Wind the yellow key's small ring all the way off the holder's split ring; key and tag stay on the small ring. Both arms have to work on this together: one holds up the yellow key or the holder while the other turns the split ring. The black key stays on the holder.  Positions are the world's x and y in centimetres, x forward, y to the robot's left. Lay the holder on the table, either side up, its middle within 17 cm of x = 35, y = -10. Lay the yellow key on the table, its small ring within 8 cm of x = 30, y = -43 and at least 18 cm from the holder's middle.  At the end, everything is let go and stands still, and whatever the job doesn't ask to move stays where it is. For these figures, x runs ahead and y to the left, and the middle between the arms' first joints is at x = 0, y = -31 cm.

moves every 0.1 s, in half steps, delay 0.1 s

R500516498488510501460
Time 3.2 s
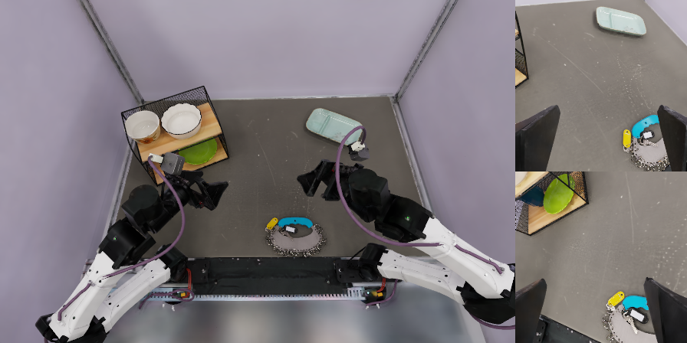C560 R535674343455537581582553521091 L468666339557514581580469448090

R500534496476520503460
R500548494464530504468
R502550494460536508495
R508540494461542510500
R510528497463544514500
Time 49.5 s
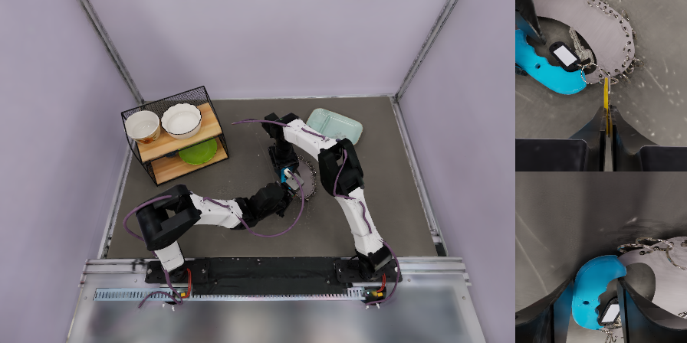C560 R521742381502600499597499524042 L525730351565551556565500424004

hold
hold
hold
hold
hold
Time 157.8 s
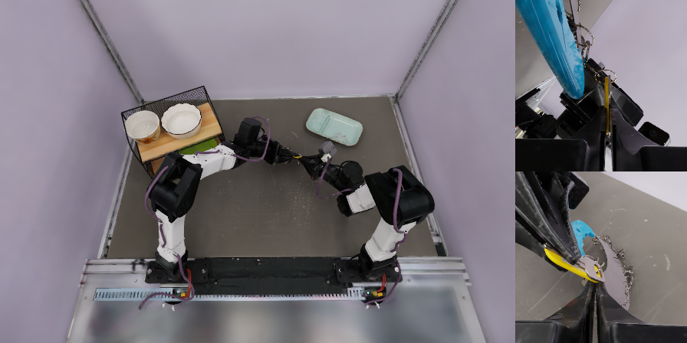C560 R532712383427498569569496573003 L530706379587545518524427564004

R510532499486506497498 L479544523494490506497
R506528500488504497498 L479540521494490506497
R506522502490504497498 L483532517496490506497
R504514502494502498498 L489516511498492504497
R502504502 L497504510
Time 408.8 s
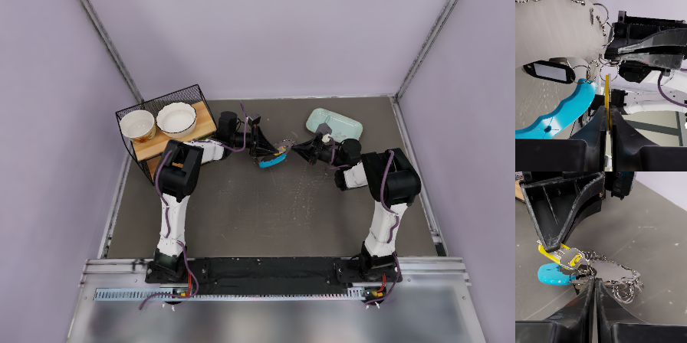C560 R527712393411496544544501590003 L514712389599517501517402503004

L502492500
L502494502
L500494502
L500494502
L500494500
L502494500
L500496500
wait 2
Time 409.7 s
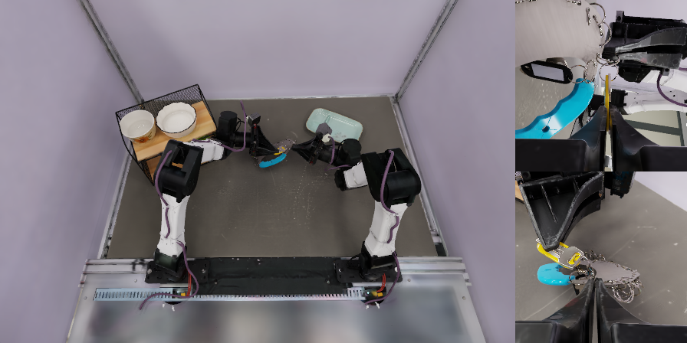C560 R527712393411496545545501589003 L514712389599517501517401503004

L502492500
L502488500
R500500500500498498514 L504484500
R498500500500498498506 L504480502
L506478502
R496498496 L506480502
R494496494497490488500 L504488502
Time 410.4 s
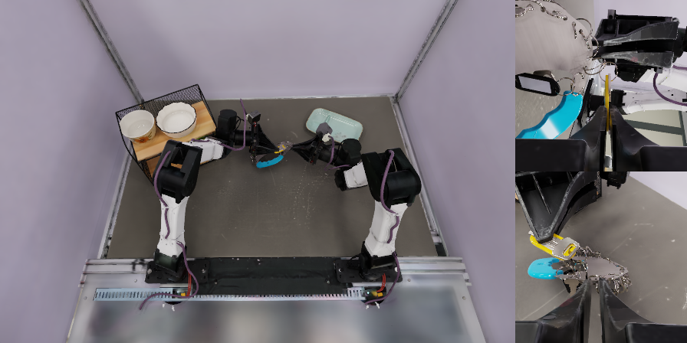C560 R527712394412497547547502588009 L514709389599516501516401501004

R492494494491484475500 L504494502
R492494494486480465500 L504496502
R493502490480476459500 L504496502
R491526479472474454500 L504496502
R492550469465472452500 L504496502
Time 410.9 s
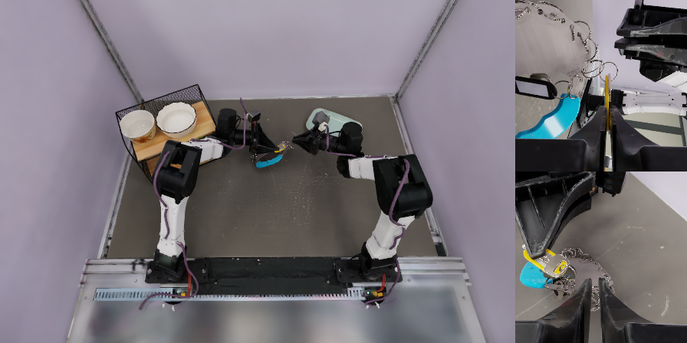C560 R527704399410512543542494590009 L514708389599516501516401501004

R490558459463472452500 L504498502
R490552455465472452500
R489548453470476464500
R488548455475482477500
R490556457477488487500
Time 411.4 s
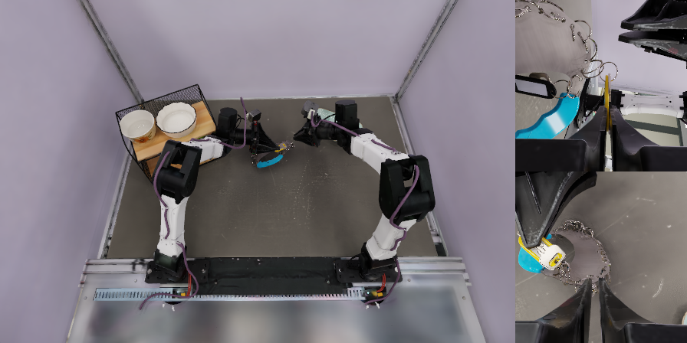C560 R528705398413537532532494595009 L515708389599516501516401503004

R490550465480490493500
R487538475486490497500
R485530479490492499500
R485526485492492502500
R487518489494494504500
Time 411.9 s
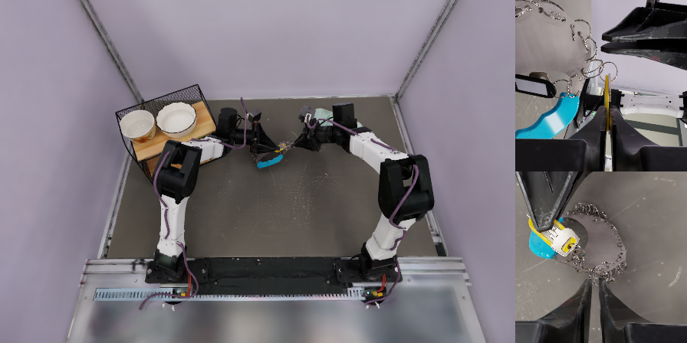C560 R528710395414543527530499595009 L515708389599516501516401503004

R492510492496496504500
R496502494
R496498494
R498498496
hold
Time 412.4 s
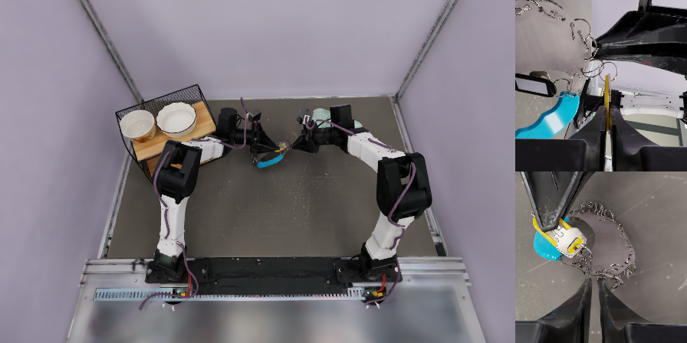C560 R527711394413543525528501596009 L515708389599516501516401503004

hold
hold
hold
hold
hold
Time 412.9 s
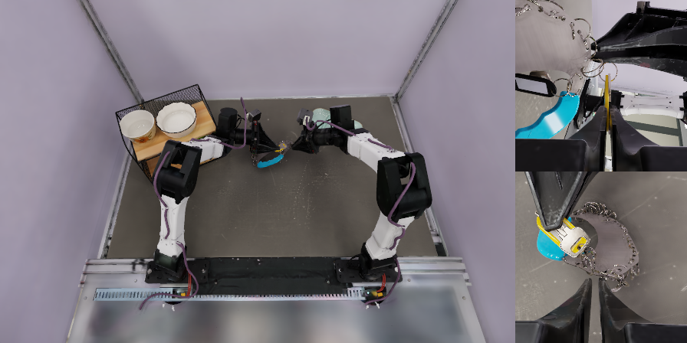C560 R527711394413542524528501596009 L515708389599517501516401503004

hold
hold
hold
R496494500496494492500
R492490500495488484500
R488486499493484476500
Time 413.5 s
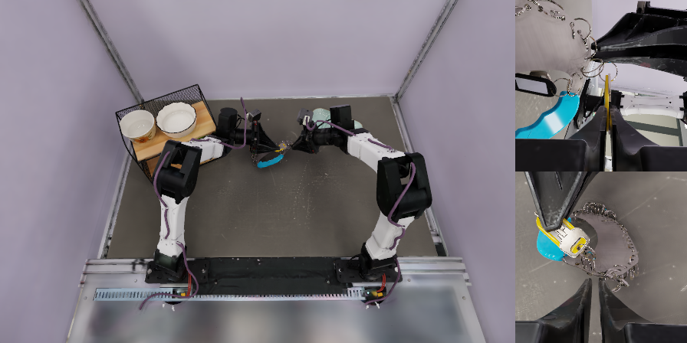C560 R526711394413543524527502596009 L515708389599517501516401503004

R484488501496480472500
R490506493494482470500
R497522490492484471500
R503528488491488477500
R505526490493494484500
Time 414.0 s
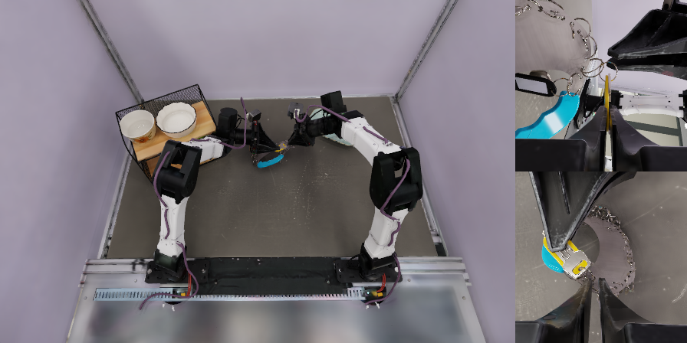C560 R523707395415552514517500599009 L515708389599517501516401503004

R504516494497496488500
R504508498499498490500
R502506500500498492500
R502504502500498492500
R500504504502498492500
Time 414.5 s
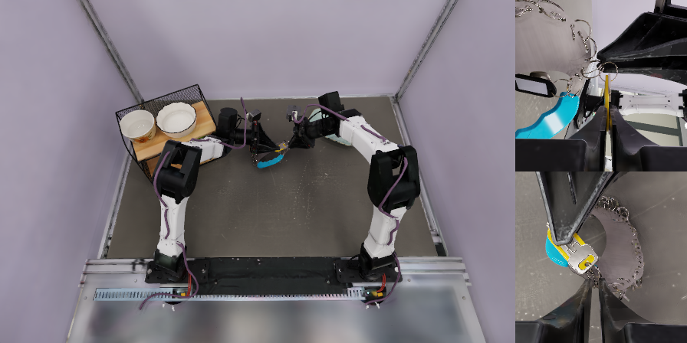C560 R523709393417555511515503599009 L515708389599517501516401503004

R502502504502498494500
R502504502
hold
hold
hold
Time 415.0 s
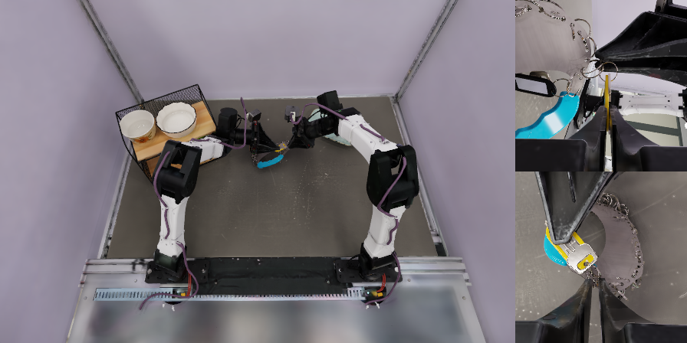C560 R523710394419557511514501599009 L515708389599517501516401503004

hold
hold
hold
R500498502500502500495
R500498502500500500495
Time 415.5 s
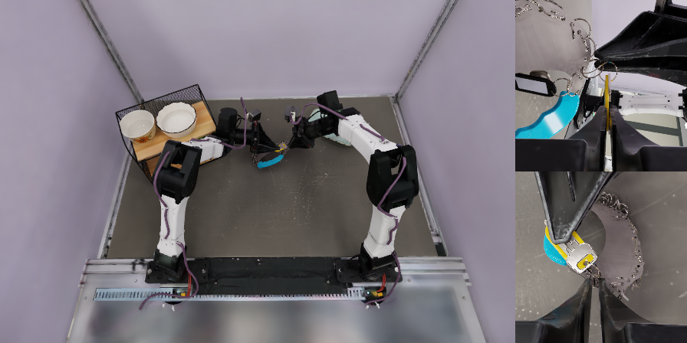C560 R523710394419557511514501599007 L515708389599516501516401503004

R500498500500500500495
hold
hold
hold
R498498498498500502508
hold
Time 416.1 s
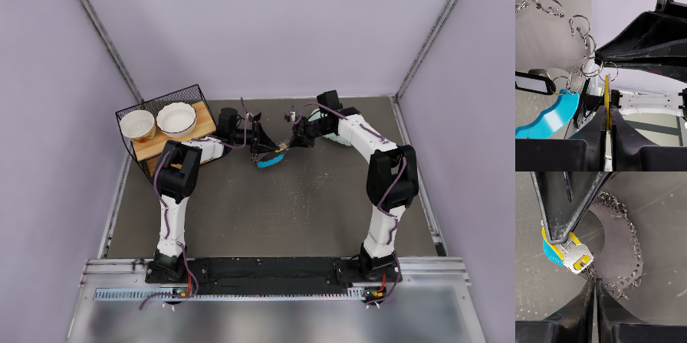C560 R523710394419558511514501599004 L515708389599516501516401503004

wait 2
L496502498
L492504494
L490508491
L489512487
L489514485
L487518483
L487516485
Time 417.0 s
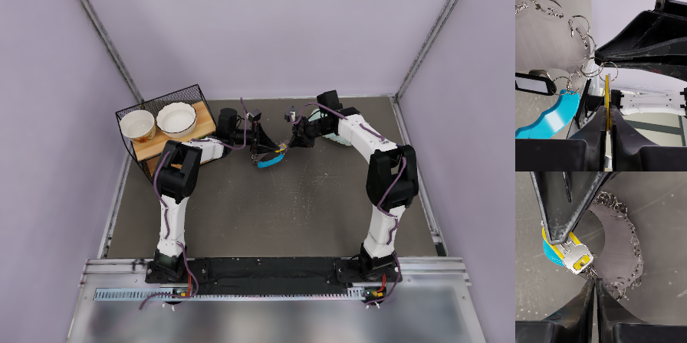C560 R523710394419558511514501599004 L515708389599516501516401501004

L487516485
L489514485494502502497
L489514487494502502497
L489514487494502502497
L489514487494502502497
L489514487494500502497
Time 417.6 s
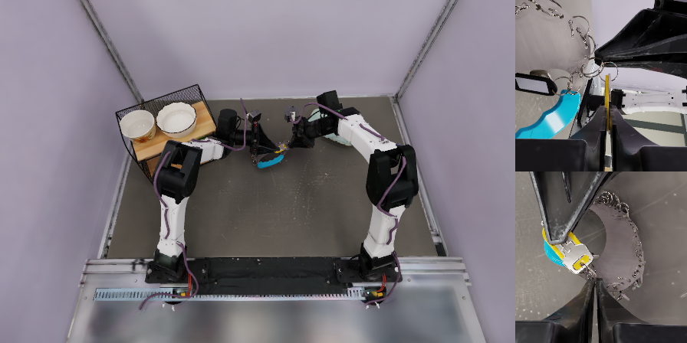C560 R523710394419558510514502599004 L515708389599515501515401499004

R500496504 L490510491494500502497
R500496506 L492508496494500502497
R500496508 L494508498494500502497
R500496508 L496508500
R500496508 L496506500
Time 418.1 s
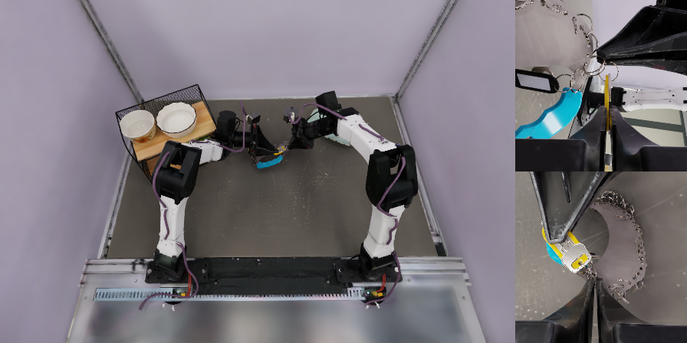C560 R522710392419558509513504599004 L514709387599515500515401500004

R500496508 L498506500
R502496506 L500506500
R502498504 L502504500
hold
hold
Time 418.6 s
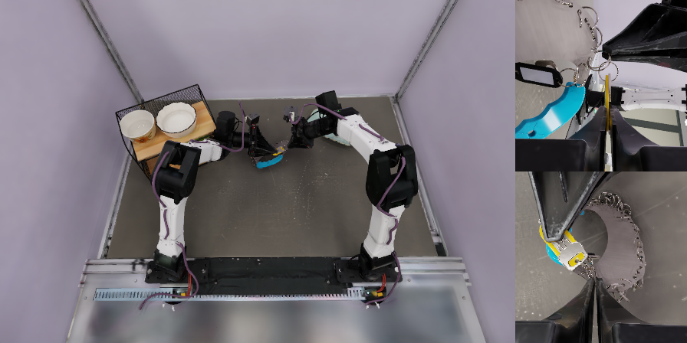C560 R522710393418557510513502599004 L513710387599516500516401503004

hold
hold
hold
hold
hold
R502500500502500498506
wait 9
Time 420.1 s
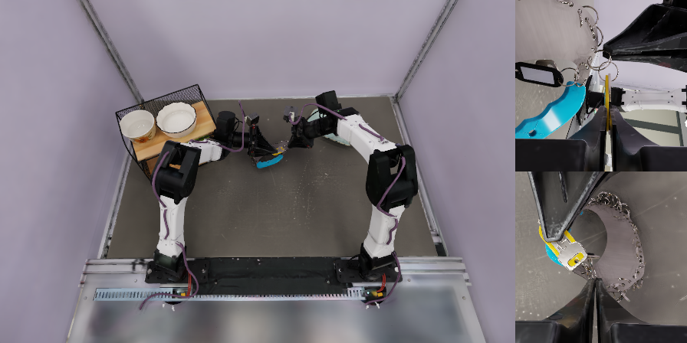C560 R522710394419557510513501599003 L513710387599516501516401503004

R502500498501502514500 L498502502
R504500498502504528500 L496504502
R506500496504506542500 L494504502
R506496494503506550500 L494506500
R504494496503506554500 L492506502
R504494500503506554500 L490508501
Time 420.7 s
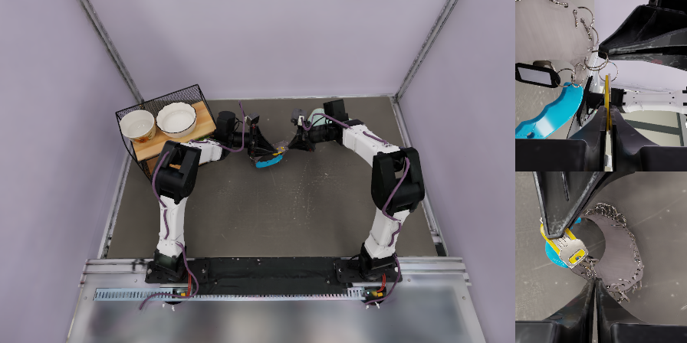C560 R523711393410542514515499599003 L513710387599516501516401502004

R502492500503504554500 L490508501
R504490502505504554500 L488508503
R504490502507504556500 L488508503
R504490504509502557500 L486510503
R502490504508502544500 L488510503
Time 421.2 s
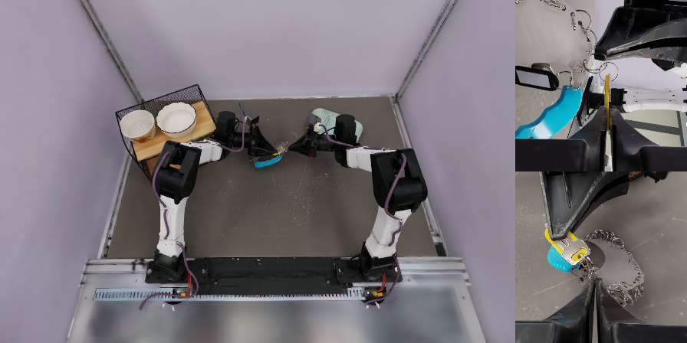C560 R523712393402510519519501598003 L513710388599516501516401502004

R504488502506502532500 L488510501
R504490496503502520500 L488508501
R502490496499502512500 L488508501
R502496498498502506500 L488508501
R502506498496502504500 L490510503
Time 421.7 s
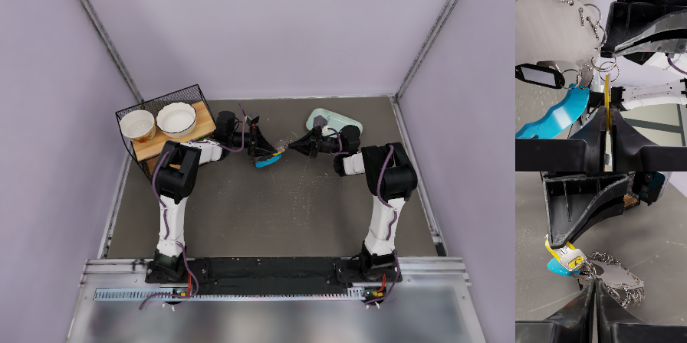C560 R524709393402497519519499598003 L513709387599515500516401501004

R502512500494502504500 L490512507
R502514500494502502500 L492512508
R502512500494502502500 L491512510
R502508500 L494508508
R502506502 L494504508
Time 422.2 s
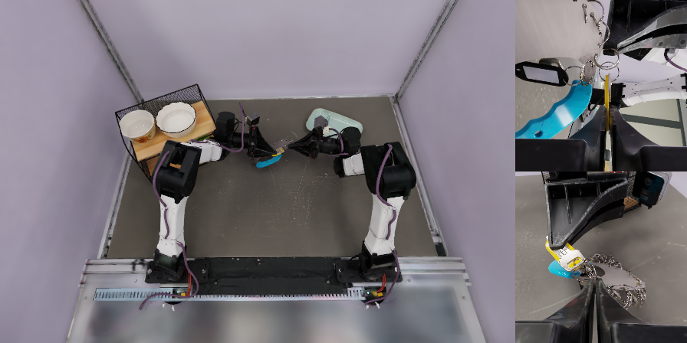C560 R524710393402495519519500598003 L513710387599515498515401501004

R502504502 L496504508
R502504502 L496504508
R500504502 L496504508
R500504502 L496502508
L498502506
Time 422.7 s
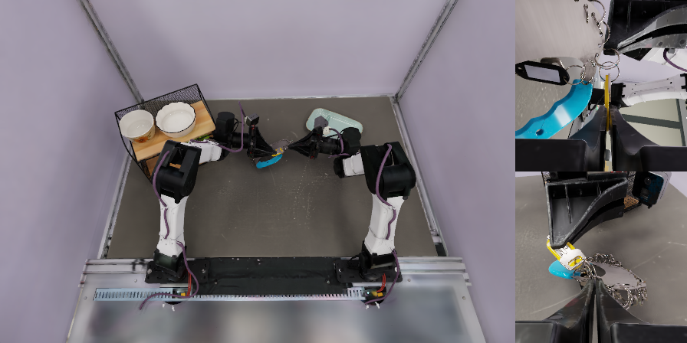C560 R524710393402495519519501598003 L512711387599515499515401501004

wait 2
L504498498
L504498498
L504498498
L506492496
L506486498
R500502500500500498514 L510482499
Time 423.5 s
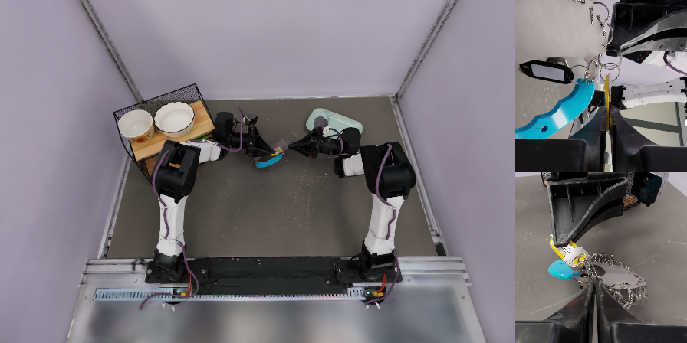C560 R524710393402495520520501598003 L511711388599516500516401503004

R500502500500500498507 L514476499
L520472499
L526466497506504496497
R500498498497498486500 L530462498508506494497
R500496498494496472500 L534458496508508494497
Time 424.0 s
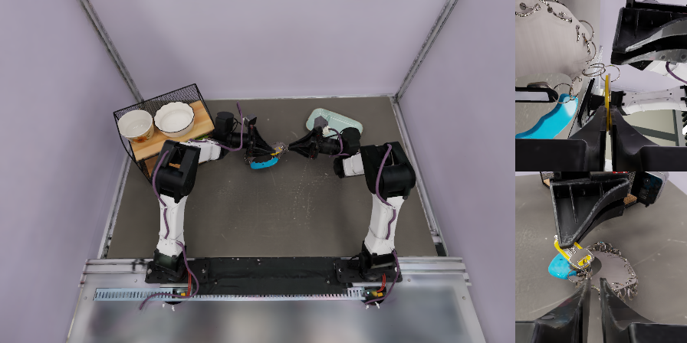C560 R524711393402496520520502598010 L511713389598519504519402506004

R500488498492494460500 L532458492508510492497
R496476502497492452500 L531458486508510492497
R494488498493490448500 L531460480508512492497
R495510486485490443500 L529462480508512492497
R489520473479488441500 L529460480508512492497
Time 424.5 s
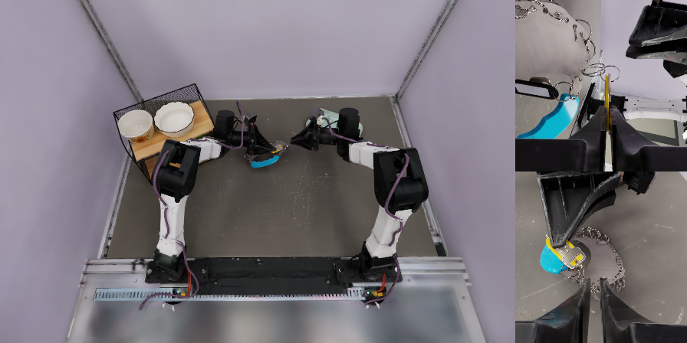C560 R525707398404517522522498598010 L512712391598520505520402507004

R490514465481488441500 L529460480508512492497
R490512465483488441500 L525462481508512492497
R492520466481488443500 L521466483508510492497
R494526470482490459500 L515472485506510492497
R495530474485492473500 L507476490506506494497
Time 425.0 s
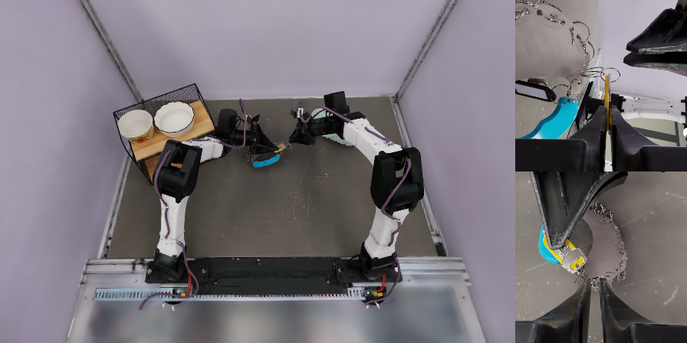C560 R523706397414549516517497598010 L515710390598519503519402506004

R499530474487496487500 L500482496506504496497
R495516484492496494500 L496486500506502498497
R489508489496496500500 L498488500
R486504491496494502500 L498490500
R486502493496494502500 L498492500
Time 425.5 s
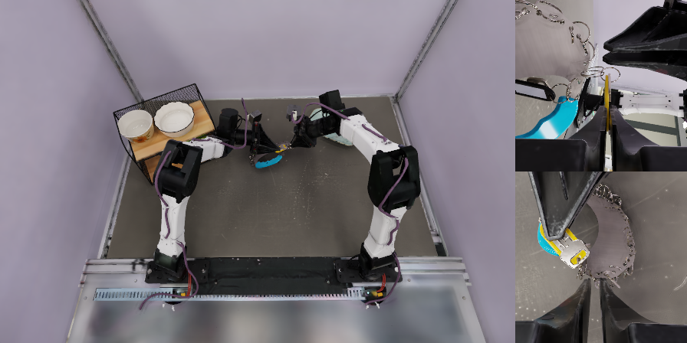C560 R525710395420558513516500599010 L515709389599517501517402504004

R488500495 L498492500
R490494497 L498494500
R492490500 L498496500
R494492500
R496494500
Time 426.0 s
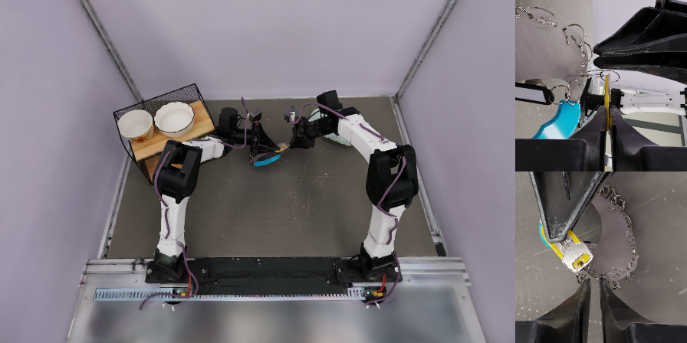C560 R524710394420559511515502599010 L515708389599517500517401501004

R496494500
R498496500
R498500498
hold
L500504500
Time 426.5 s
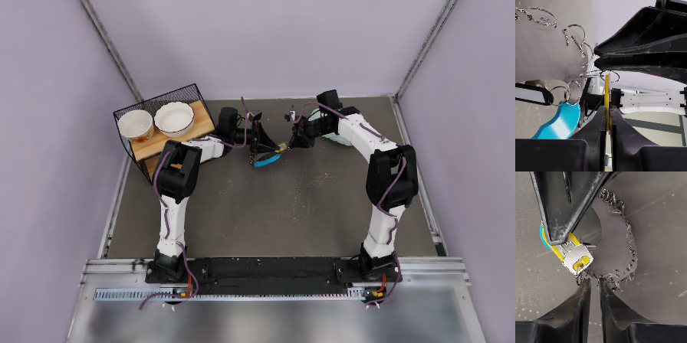C560 R523710394419558510514502599010 L515707389599517500517401501004

hold
L500504500
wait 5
R504498500502504506500
R508496498501508510500
R512492499503510514500
R516480499503512516500
R516466503505512516500
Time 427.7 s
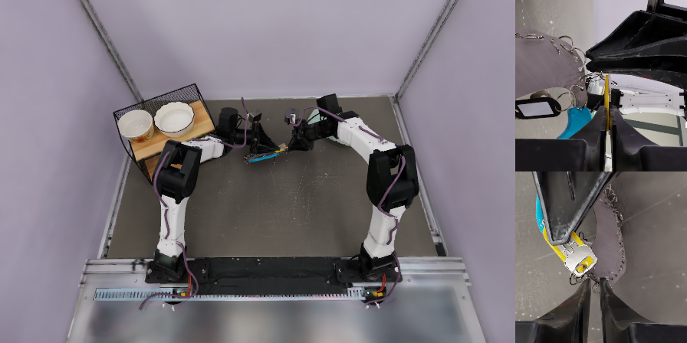C560 R523713393417555510514503599010 L515708389598517500517402503004

R518460507507514516500
R514460509507510512500
R512464507508508508500
R510464509508506506500
R510468507506506504500
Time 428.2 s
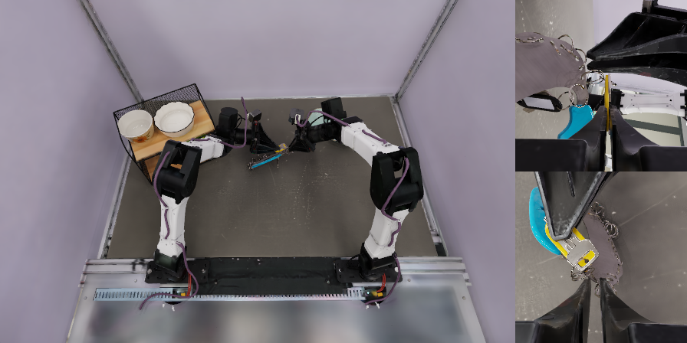C560 R523712393415550514518503598010 L515708389599517501517401502004

R512470505506506504500
R512472505504506502500
R510482505
R504494504
hold
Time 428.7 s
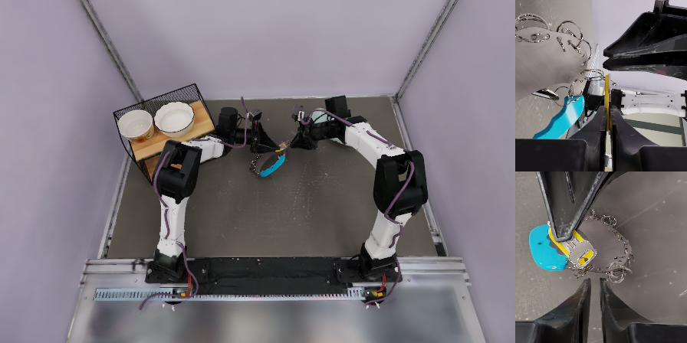C560 R525707393414548517520501598010 L515707389599517501517401501004

R500506502
R500506502
R500506502
R500506502
R500506502
R500504502
R500506502
R500504502
R500504502
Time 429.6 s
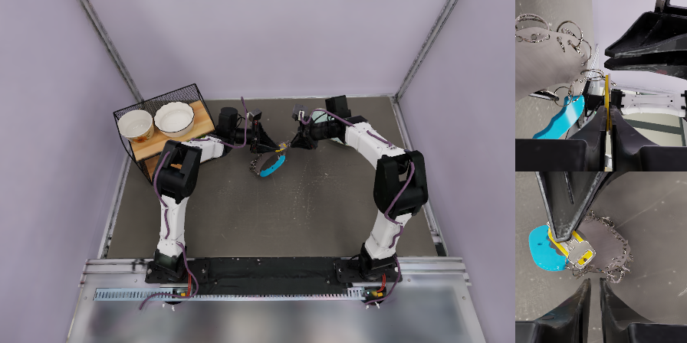C560 R525707393414548517521501598010 L515707389599517501517401501004

R500504502
R500504502
R500504502
R500504502
R500504502
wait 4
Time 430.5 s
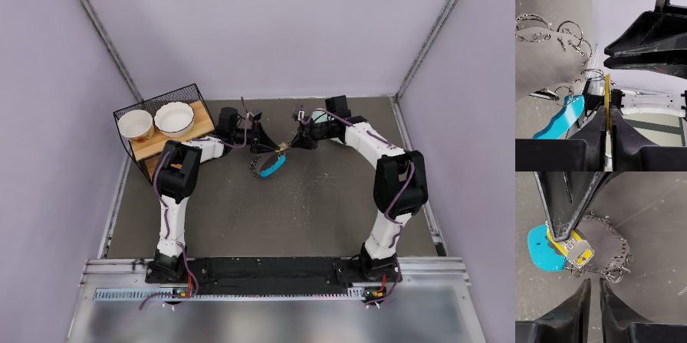C560 R525708393414549518521501598010 L515707389599517501517401502004

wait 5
L498500500
L496500502
L492500502
L492500500
L490500499
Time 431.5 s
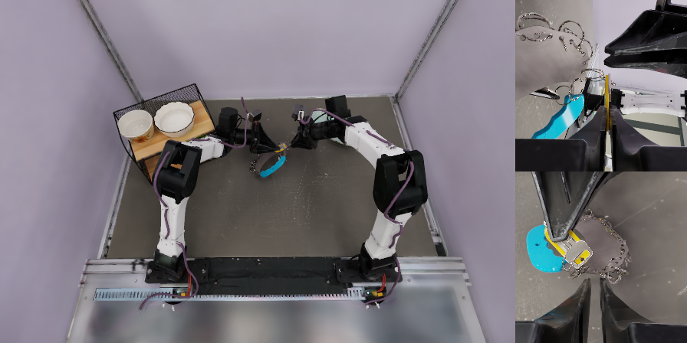C560 R525708394415549518521501598010 L515708389599517501517402502004

L488498499
L486496501
L484496503
L482494503
L482494505
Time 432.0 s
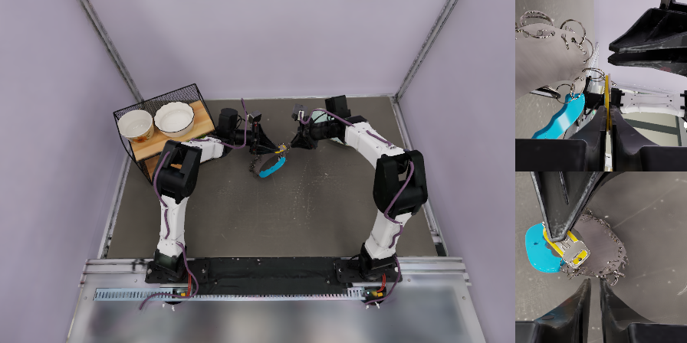C560 R525708394415549518521501598010 L515709389598518500518402504004

L484492503
L486492503
L488490501
L490490501
L490490501
L490490503506500496497
L490490503
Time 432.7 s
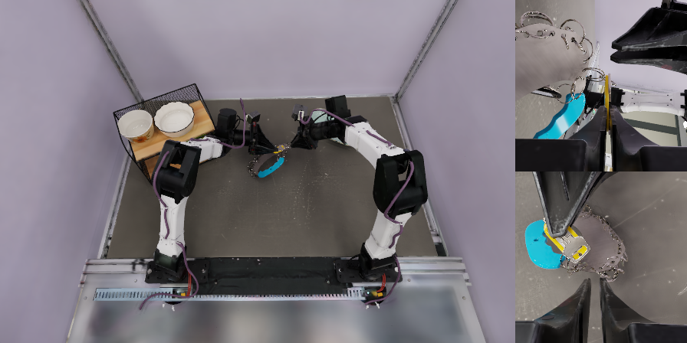C560 R525708394415549518521502598010 L513709389598518500518402504004

L494490502
L498490502
L502490502
L502494502
L502498502
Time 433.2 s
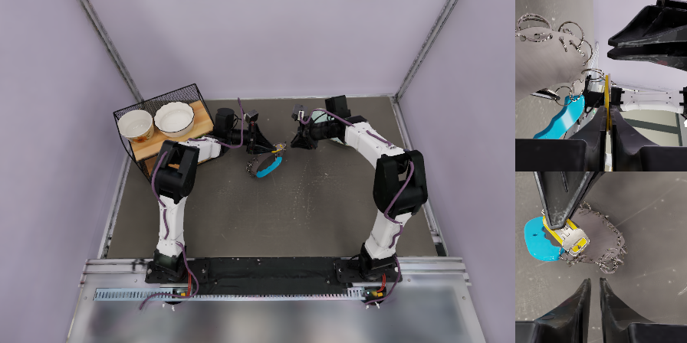C560 R525708394415549518521502598010 L512708389599517500517401503004

hold
hold
hold
hold
hold
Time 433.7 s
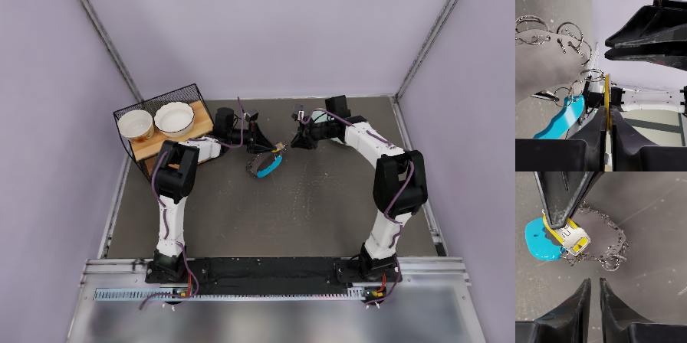C560 R525708394415549518521502598010 L512708389599516501516401501004

hold
R500502494500514506500
R501504488499530510500
R501506484501544514500
R501488488505552516500
R492464504515556519500
R487458509517558519500
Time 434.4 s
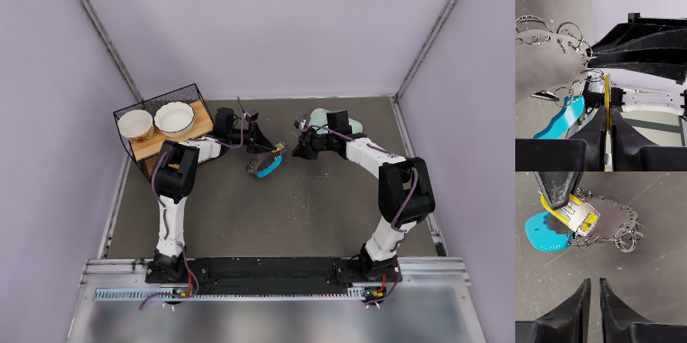C560 R526714388418548529537508592010 L512708389599516501516401501004

R489466511517560519500
R493470512515562521500
R495470512517562521500
R497468514519564523500
R497462516521564523500
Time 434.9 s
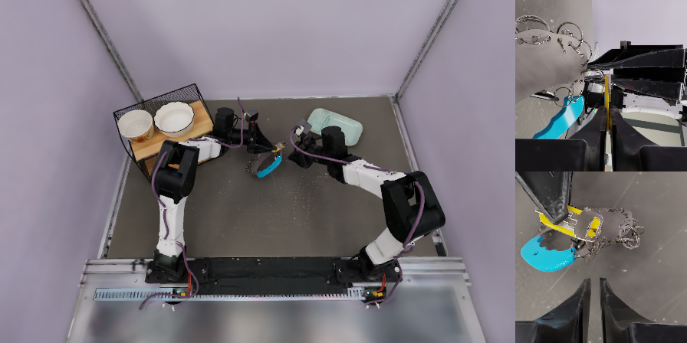C560 R523715386428543554563508578010 L512707389599516501516401502004

R499462516521566523500
R501460516523566523500
R505460516523568523500
R511458517521554521500
R519460519517540517500
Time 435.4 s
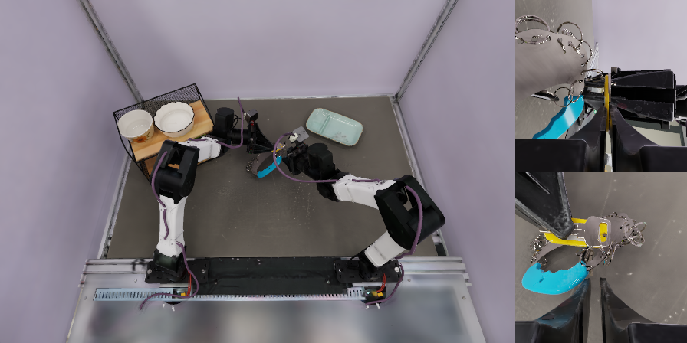C560 R519715385445535576582507557010 L512707389599516501516401502004

R523466519513526515500
R519474511511518511500
R516478507509512511500
R514480503510510509500
R512482503508508508500
